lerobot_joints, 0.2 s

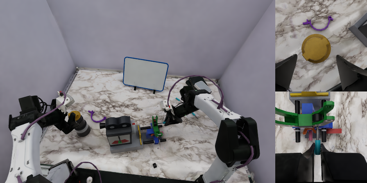R joints 12 104 77 -65 -49 -93, 293 -135 114, -19 73 -65, 97 24 -1, 10. L joints 33 58 49 -52 45 51, 231 341 173, 67 -39 -63, -51 -86 -1, 86. Camera -77 5 810, 63 4 -78, 9 -100 3
{"right_j1.pos": 11.9, "right_j2.pos": 103.9, "right_j3.pos": 77.3, "right_j4.pos": -65.3, "right_j5.pos": -49.4, "right_j6.pos": -92.8, "right_grip.pos": 12, "left_j1.pos": 32.7, "left_j2.pos": 57.8, "left_j3.pos": 49.0, "left_j4.pos": -52.1, "left_j5.pos": 44.8, "left_j6.pos": 51.5, "left_grip.pos": 99}

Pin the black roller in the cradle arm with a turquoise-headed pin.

{"right_j1.pos": 13.5, "right_j2.pos": 104.4, "right_j3.pos": 78.2, "right_j4.pos": -65.2, "right_j5.pos": -49.5, "right_j6.pos": -92.6, "right_grip.pos": 0, "left_j1.pos": 32.7, "left_j2.pos": 57.8, "left_j3.pos": 49.0, "left_j4.pos": -52.2, "left_j5.pos": 44.7, "left_j6.pos": 51.5, "left_grip.pos": 99}
